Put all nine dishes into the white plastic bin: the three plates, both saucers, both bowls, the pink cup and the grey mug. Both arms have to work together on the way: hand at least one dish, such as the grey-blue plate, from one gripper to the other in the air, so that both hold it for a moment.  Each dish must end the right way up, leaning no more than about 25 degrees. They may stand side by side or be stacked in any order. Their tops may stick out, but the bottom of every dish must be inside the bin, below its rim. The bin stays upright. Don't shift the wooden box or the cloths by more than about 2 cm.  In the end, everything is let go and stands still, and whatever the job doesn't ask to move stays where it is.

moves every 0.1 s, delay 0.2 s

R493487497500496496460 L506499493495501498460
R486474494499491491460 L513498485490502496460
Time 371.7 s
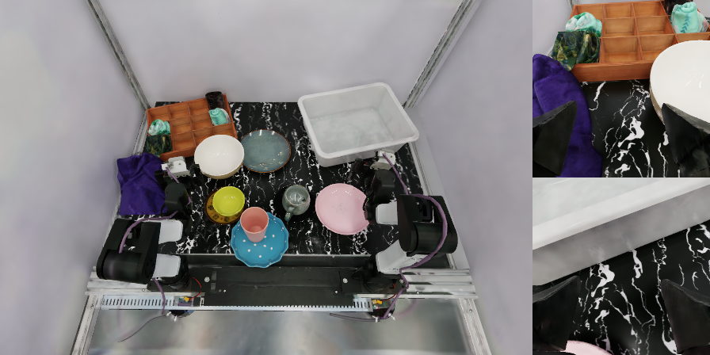C559 R590718397511524596599509487084 L426707389478506597598502522085

R483465492500489489466 L517496481488503494460
R475456494501485486492 L519498481484503492488
R470459496499483484495 L518509481478503491492
R472472497497484485500 L515518483477502493500
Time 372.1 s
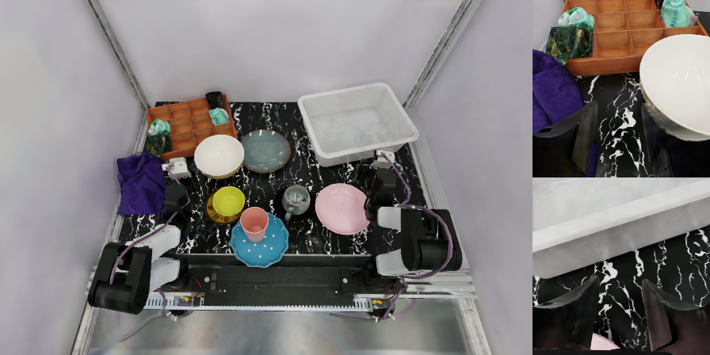C559 R588712394507524597600504492041 L430704385483511598598500517039

R469478496496484484500 L518521479475503492500
R468481496496484483500 L521521477473504491500
R461480499496482481500 L525517476472504489500
R457475501498481480500 L527513475473505488500
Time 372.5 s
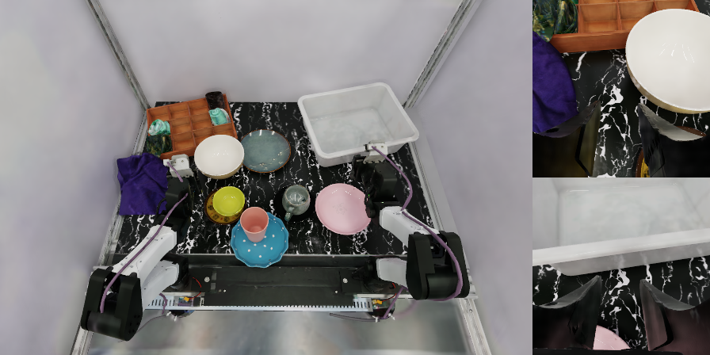C559 R580703393496525597599491506039 L435706380487530594599496514035

R456477503499480480500 L529516473472505487500
R456481502500481479500 L530519471471506487500
R456487504500481479500 L530520471472505488500
R455493506499481478500 L530516472475505488500
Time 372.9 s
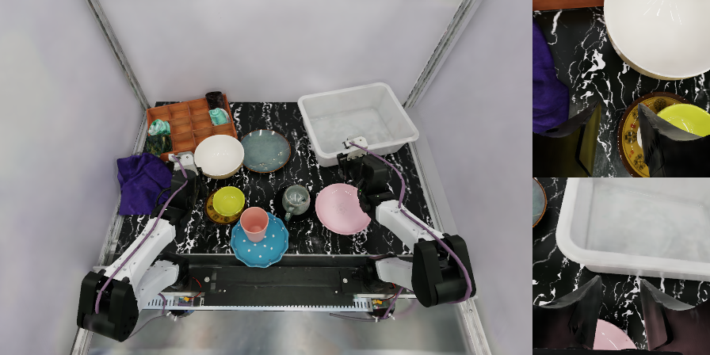C559 R566698394482530594593475526039 L442709374496553585599490511035

R456498509499481478500 L522509480483503491500
R457499510499481478500 L514503487490502494500
R457500511501481478500 L507498494496500496500
R456500511501480478500 L506494499499500497500
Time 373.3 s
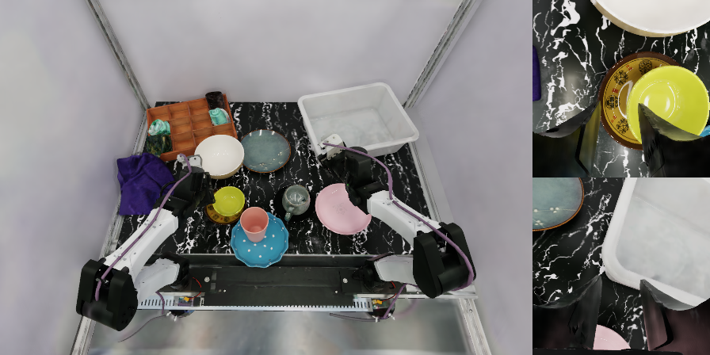C559 R552697395469537588579460545039 L449715367505571570598484510035

R455502511501480479500 L505492502
R455503510501480479500 L505492503
R456503510501481480500 L504492503
R455505509501480480500 L503495502
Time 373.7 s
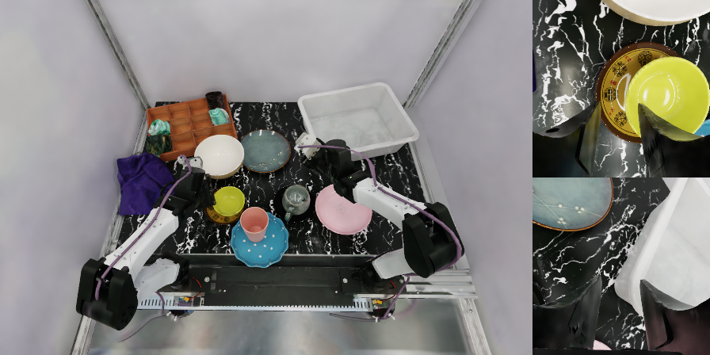C559 R539700398461545580560447560039 L450716366506573568598482511035

R455506508501481481500 L502498501
R455508507501481482500
R455510504500481483500
R455511503500482483500
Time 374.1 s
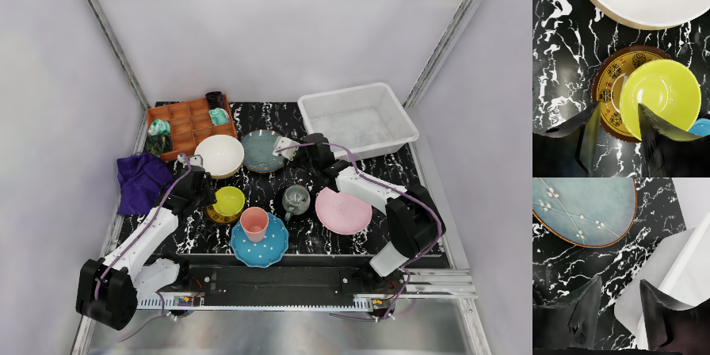C559 R525703401456554572537439570039 L451714366507573568598481510035

R455512501500483484500
R455514499500484485500
R458516495500489490500
R462517494501493493500
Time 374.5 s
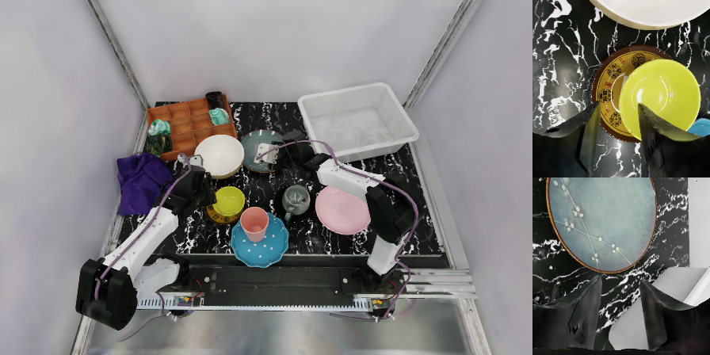C559 R512708403453562563515436575039 L451714366507573568598481510035

R474511495501497496500
R479508495
R482504496503501500500
R482503496504501501500
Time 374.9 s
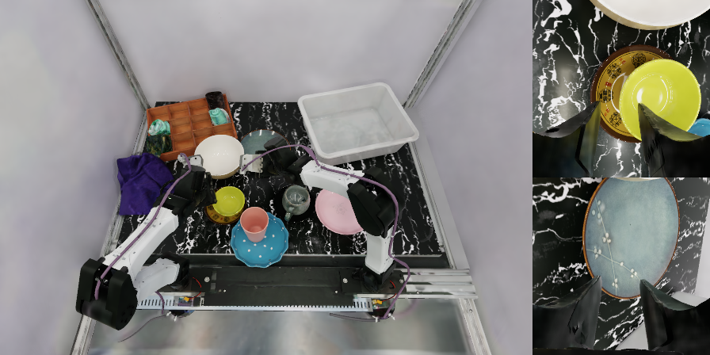C559 R501716399453567557503437578039 L451714366507573568598481510035

R482503496503501502500
R485504496503501503500
R490503497502502503500
R492503497502502503500
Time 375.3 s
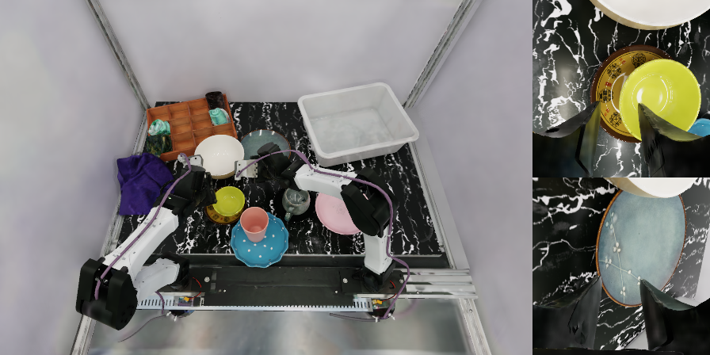C559 R497718397453568557501436577039 L451714366507573568598481510035

R493506495501502502500
R493508494
R493509494
R494507495
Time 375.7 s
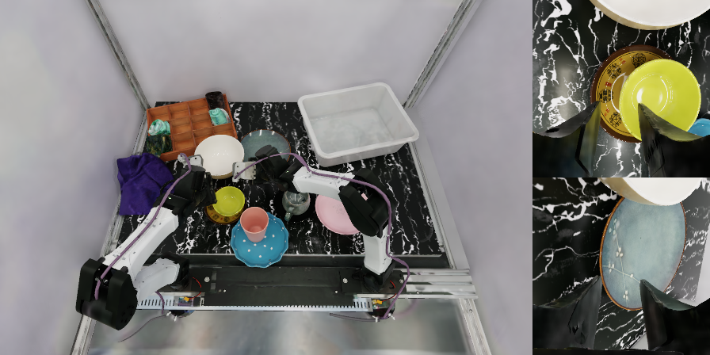C559 R496719396453567558502435576039 L451714366507573568598481510035

R495504497
R496502499501502502500
R496501500501502502500
R497502500
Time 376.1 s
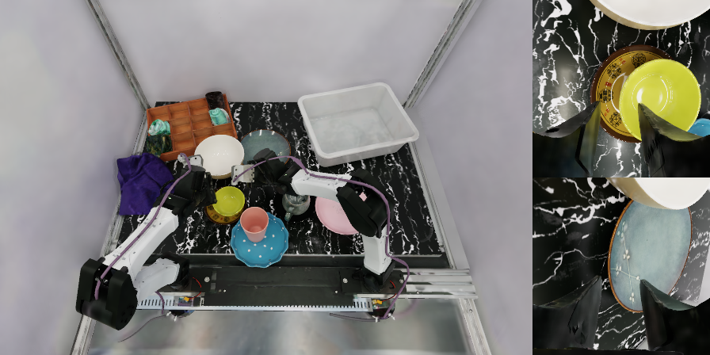C559 R495721395453567558501435576039 L451714366507573568598481510035

R497502499
R498502499
hold
hold
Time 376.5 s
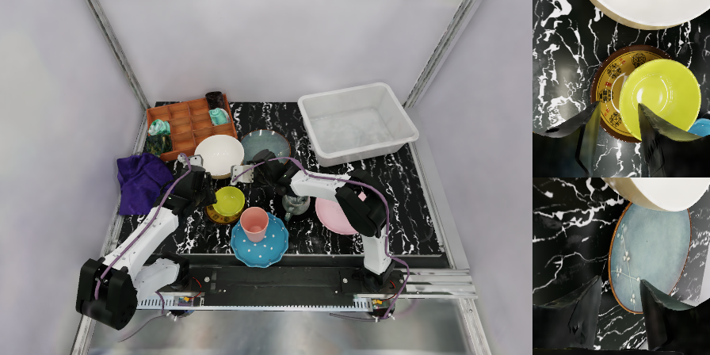C559 R494721395453566559503435576039 L451714366507573568598481510035

hold
hold
hold
R500514504
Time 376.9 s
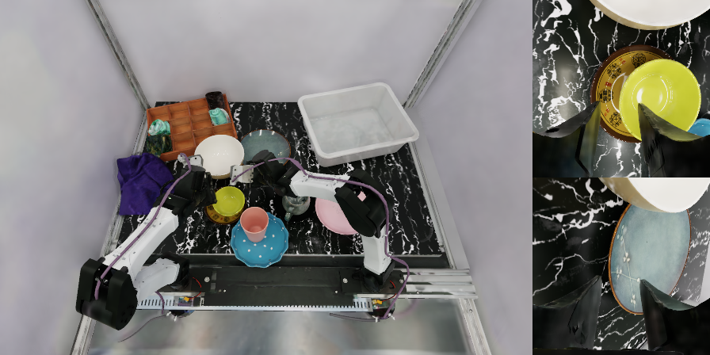C559 R494721395453565559504435576039 L451714366507573568598481510035

R500528509
R500539511
R501542511
R499531509
R498519510503499503500
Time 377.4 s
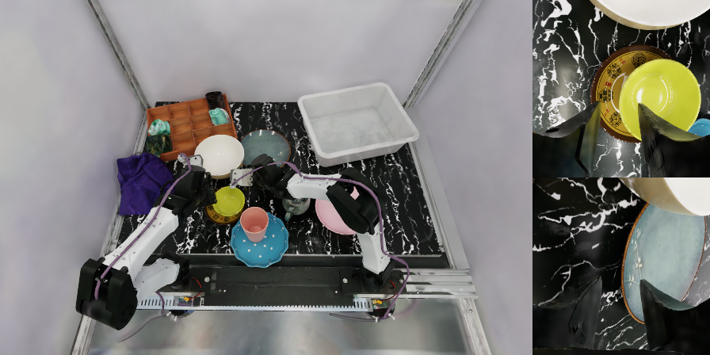C559 R494733395455568558502436577039 L451714366507573568598481510035

R500500500500500500500
R500500500
R503500494497500497500
R505501496497500497500
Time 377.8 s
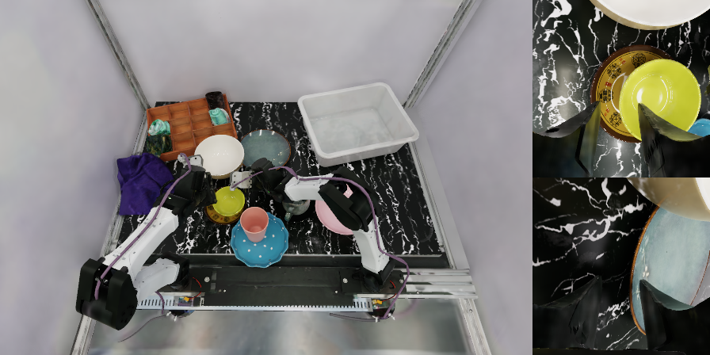C559 R492733397453564561505433574038 L451714366507573568598481510035

R505501496497500497500
R505501496497500497500
R505501496497500497500
R505501496497500497500
R505501496497500498500
R504501496497500498500
R503501497
R502500498
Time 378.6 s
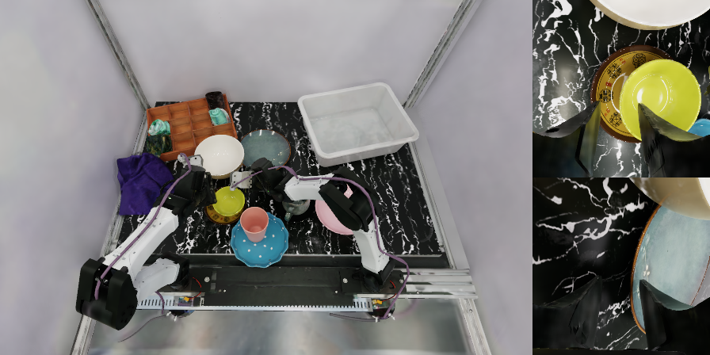C559 R493733396454565560504434575038 L451714366507573568598481510035

hold
hold
hold
hold
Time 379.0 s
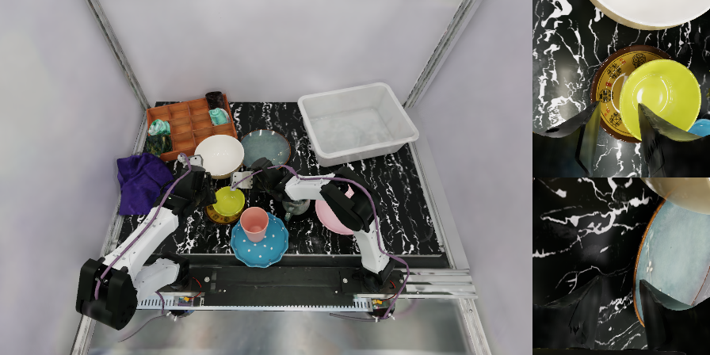C559 R493733396455567559503435576038 L451714366507573568598481510035

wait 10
R501501505501499501500
R503501509
R503507509502499502500
R502513508502498502500
R502516507503498502500
R502519506
R502520509
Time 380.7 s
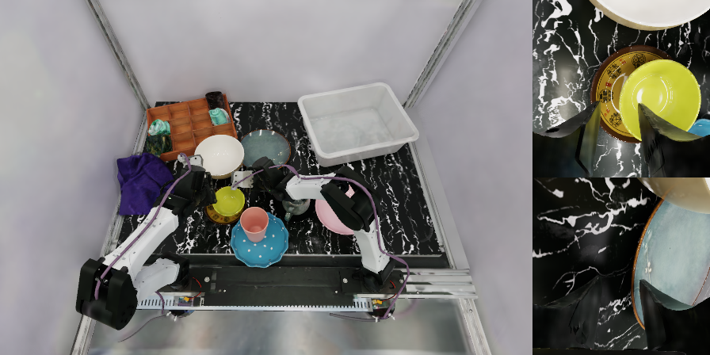C559 R493733396453566559504435576038 L451714366507573568598481510035

R503521512
R504522514500499497492
R506523516499500497492
R506523515498500496487
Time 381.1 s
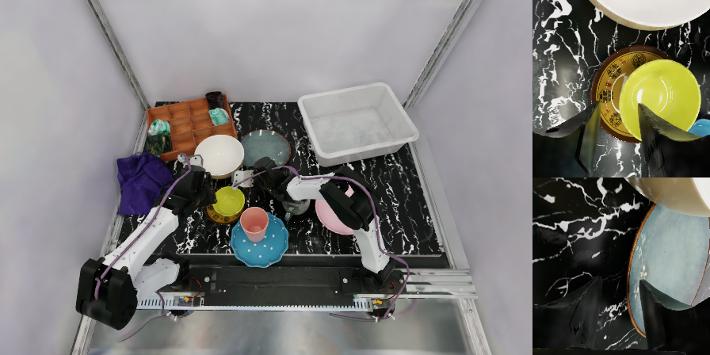C559 R493733399450562560506433574036 L451714366507573568598481510035

R506521513498500496492
R506521509498500496487
R506519505498499496492
R505518503498499496494
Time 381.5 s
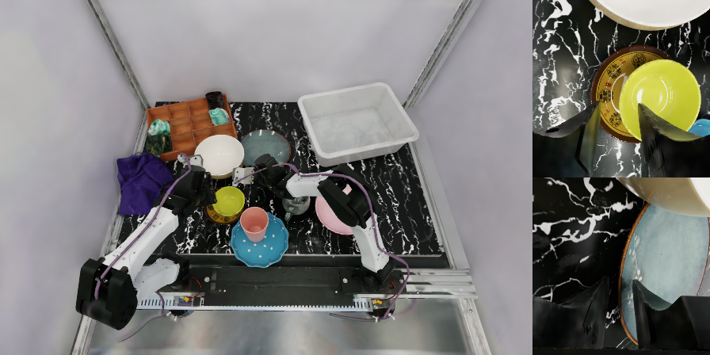C559 R493734402450562560506433574021 L451714366507573568598481510035

R505518503498500496500
R505518503498500496500
R505518503498500496500
R505517502498500496484
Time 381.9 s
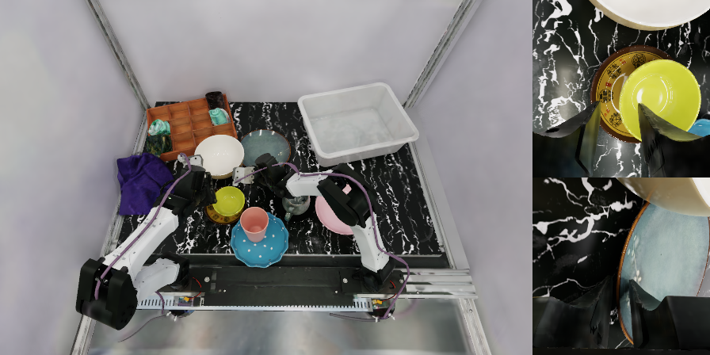C559 R493734402450562560506433574016 L451714366507573568598481510035

R505516499498500497484
R506516496497500497486
R506516495496501498486
R506516494495501498487
